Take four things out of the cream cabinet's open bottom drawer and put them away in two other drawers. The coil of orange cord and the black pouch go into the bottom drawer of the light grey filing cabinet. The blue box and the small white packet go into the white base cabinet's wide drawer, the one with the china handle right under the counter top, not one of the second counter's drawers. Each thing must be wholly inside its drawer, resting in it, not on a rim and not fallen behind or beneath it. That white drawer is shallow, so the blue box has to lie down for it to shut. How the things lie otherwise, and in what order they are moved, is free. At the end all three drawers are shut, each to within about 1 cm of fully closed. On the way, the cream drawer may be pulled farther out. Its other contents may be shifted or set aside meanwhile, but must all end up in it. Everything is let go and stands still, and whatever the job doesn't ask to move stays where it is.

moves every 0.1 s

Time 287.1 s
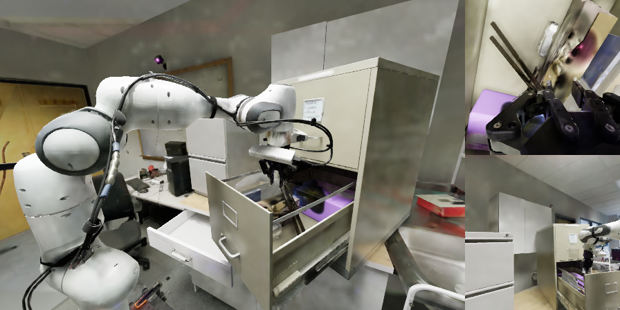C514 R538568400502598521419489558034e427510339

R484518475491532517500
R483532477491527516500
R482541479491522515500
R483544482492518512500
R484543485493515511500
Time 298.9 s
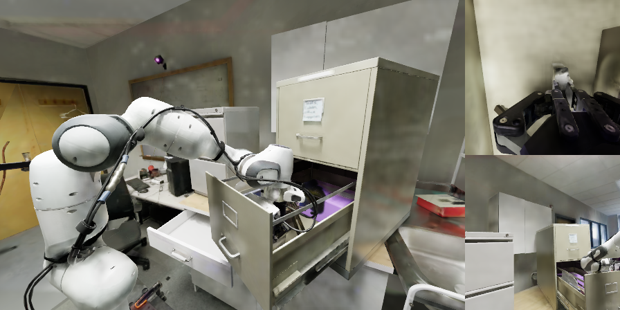C514 R531615383493600498446498584015e429511344

R500500501499500500486
R500500501499500500486
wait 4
R501491499
R501483499
R501471498
R499461497498500499490
R497451497498501499490
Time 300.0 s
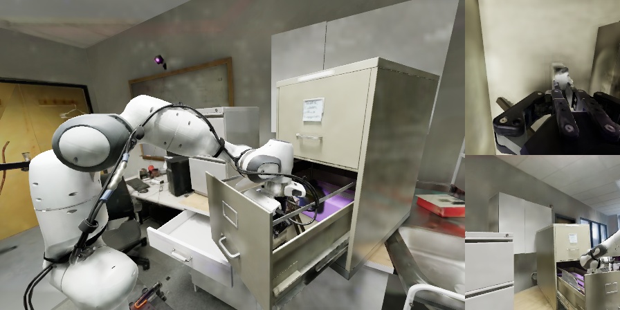C514 R532610384494600497445499584015e429511343

R494445497
R492434499499504500490
R491426500499505500490
R489420501499504499490
R488417502499503498490
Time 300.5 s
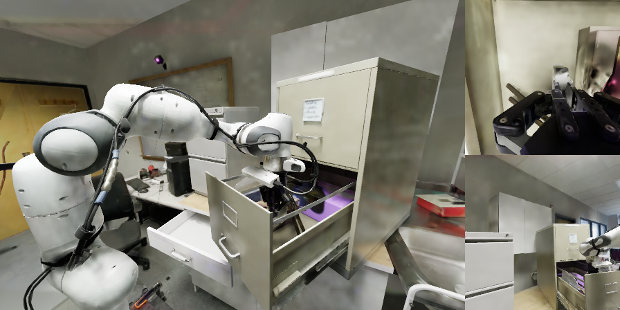C514 R531588386495600498447499585015e426510338

R483414505500500496490
R479411507501497495490
R476415508502495494490
R475420507502494493490
R477433504501495494490
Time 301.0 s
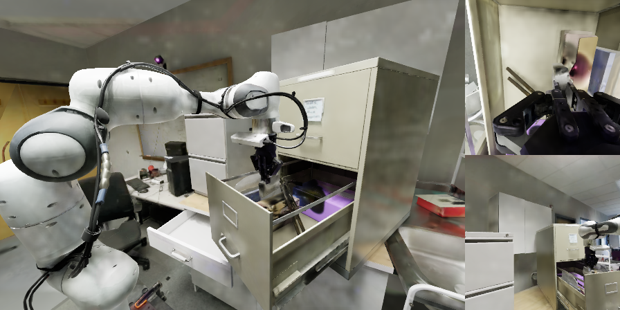C514 R525559392501600502442499581015e422509332

R480443502501496494490
R485458499500498496490
R488469497499499497490
R492481494
R494488493
